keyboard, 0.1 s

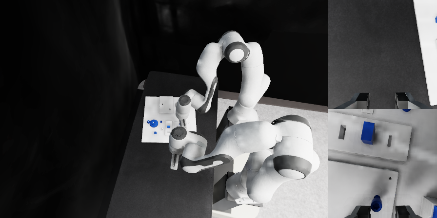R 120 1252 667, -1 100 2, -14 -3 99, 26. L 69 1098 378, 0 100 0, 18 0 98, 27. Camera 1298, 0 85 53, 100 0 0

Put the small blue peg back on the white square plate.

R> x1 L> x1
